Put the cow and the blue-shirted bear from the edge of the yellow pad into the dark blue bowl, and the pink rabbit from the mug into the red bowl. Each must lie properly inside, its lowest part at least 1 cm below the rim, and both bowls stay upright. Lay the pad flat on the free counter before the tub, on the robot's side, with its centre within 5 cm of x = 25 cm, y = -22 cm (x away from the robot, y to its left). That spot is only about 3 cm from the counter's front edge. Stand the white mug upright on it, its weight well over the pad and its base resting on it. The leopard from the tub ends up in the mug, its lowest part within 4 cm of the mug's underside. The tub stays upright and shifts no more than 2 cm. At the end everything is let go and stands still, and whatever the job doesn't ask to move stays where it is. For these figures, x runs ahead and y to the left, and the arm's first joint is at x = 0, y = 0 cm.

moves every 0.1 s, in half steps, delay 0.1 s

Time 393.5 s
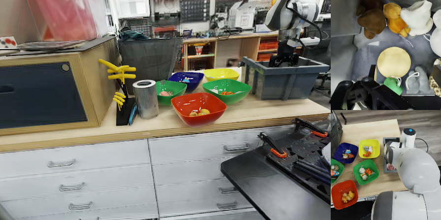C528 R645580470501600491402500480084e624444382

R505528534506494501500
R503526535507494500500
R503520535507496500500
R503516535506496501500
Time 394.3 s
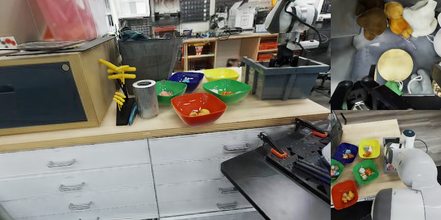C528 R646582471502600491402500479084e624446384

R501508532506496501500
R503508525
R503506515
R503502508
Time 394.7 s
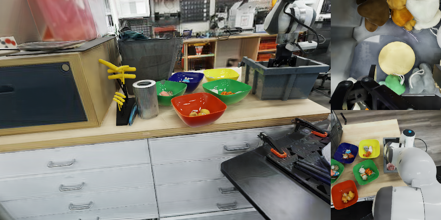C528 R646584474502600493403500478084e624447386

hold
hold
R498496497
R498498497
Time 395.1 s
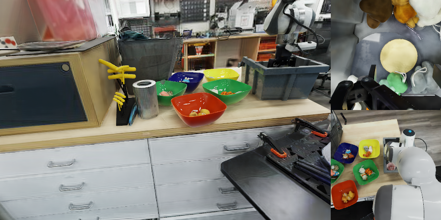C528 R646584475501600493403500478084e624448387

R498498497
R499498496
R499498496
R499498496
R499498496
R499498496
R500528493
R503558490
R505570489
R505578494
R506576495
R504560499
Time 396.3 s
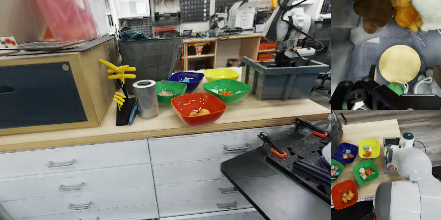C528 R646593473501600493402500478084e624451390

R503546500
R502528503
R502514506
R502508506
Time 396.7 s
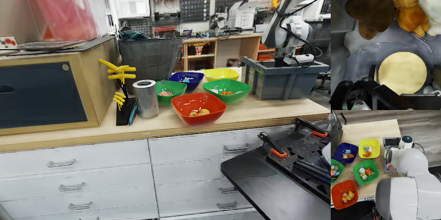C528 R646598472502600493402500478084e624453393

R503506508
R502506506
R502506506
R502506506500500500460
R501506504500500500460
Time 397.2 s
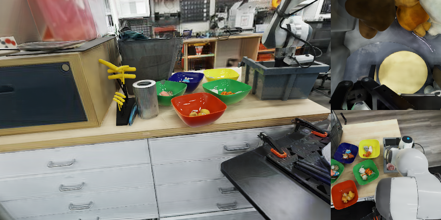C528 R646598473501600493403500478081e625454393

R501504504500500500460
R498506501500500500460
R497506500499500498460
R497506500499500498460
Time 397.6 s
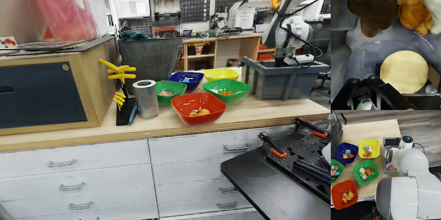C528 R647598473501600494402500478071e625454393

R497506500
R497506500
R498506501
R498506501
R498496494
R498488487
R497466485
R497446482
R499404481
R501362477
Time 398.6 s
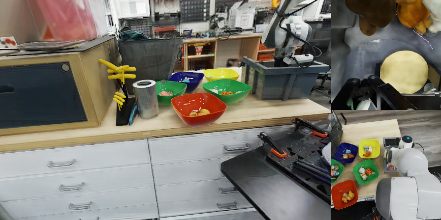C528 R646597474501600494403500477071e624452391

R505326467
R506354464
R506348454
R506350447494504499490
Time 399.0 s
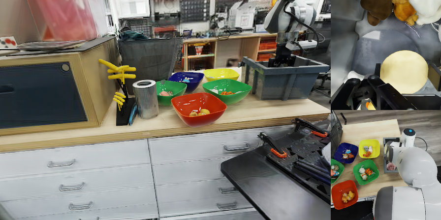C528 R646578476501600495403500476071e624445383

R506336444494504499490
R505370449496504498490
R507386451
R505404452495504496490
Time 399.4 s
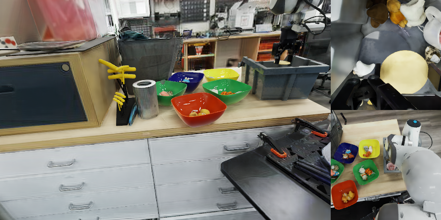C528 R646560474500600495403499476071e625439373

R506434454495504496490
R507454458495504496490
R509468461495504496490
R510478463495504496490
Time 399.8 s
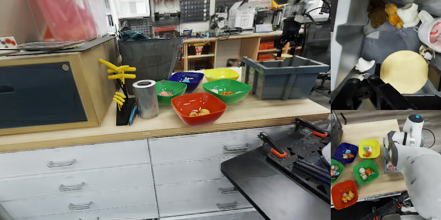C528 R645554472500600495403499476071e625437369

R510480463495504496490
R509478464495504496490
R505478469
R502482479
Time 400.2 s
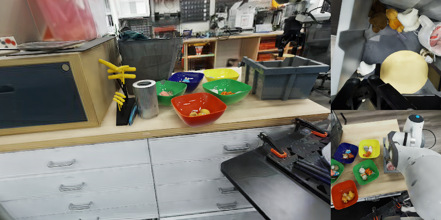C528 R646553470502600493403500477071e625436367

R501488487
R501496494
hold
R500506503
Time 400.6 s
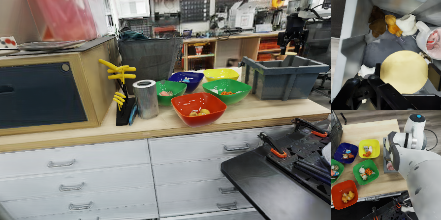C528 R646551467502600493402500478071e625435365

R499506506
R500504507
R502504506
R503504508
R503504508
R503504508
R503502508
R503502508
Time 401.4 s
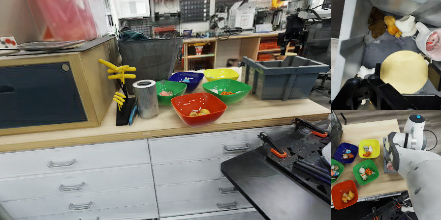C528 R646552467502600492402500478071e625435365

R501500509
R501498509
R502498506
R501500504
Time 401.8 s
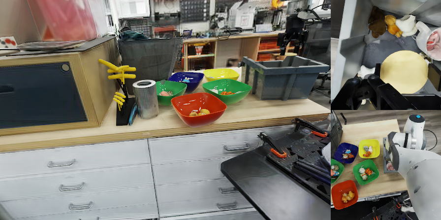C528 R646552468502600493402500478071e625435365

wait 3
R499500471503504500490
R498500440506508501490
R497500414506510501490
R494496389508512501490
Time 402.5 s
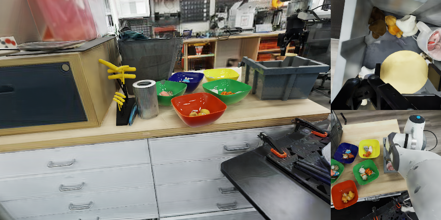C528 R647553465502600493402501481071e625434362

R491490378510512503490
R488488373511514502490
R488488371511514502490
R485490370511512502490
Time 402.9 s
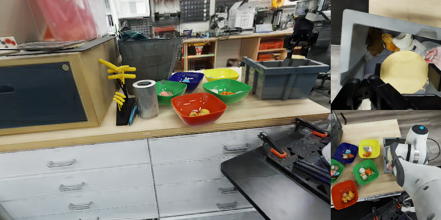C528 R647552451502600495401501487071e627431350

R485492370512512503490
R485500373512512503490
R486508374514512502490
R487514379513512501490
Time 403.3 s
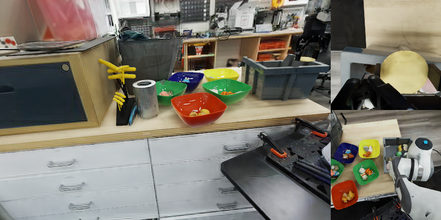C528 R647552436501600498400501494071e628429335

R486538394511510502490
R485558407511510502490
R486572422510508500490
R488586442507506500490
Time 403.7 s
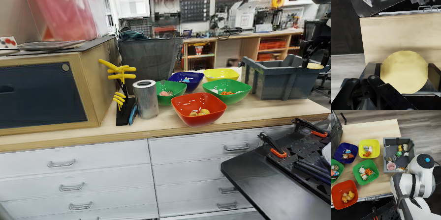C528 R646559423501600501400501499071e628430325

R491592460506502501490
R494598475
R498604484
R497610490
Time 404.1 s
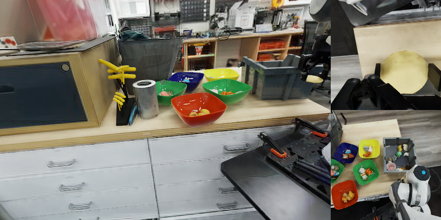C528 R645571419501600504400501501071e628429332

R496612491
R494608492
R497598492
R500584493
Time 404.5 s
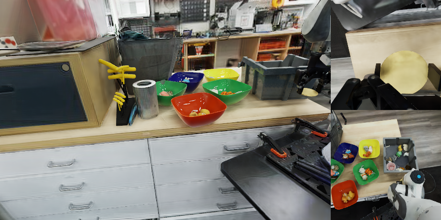C528 R644586419500600504400500502071e628431349

R504570495
R504554499
R501540502
R500532500
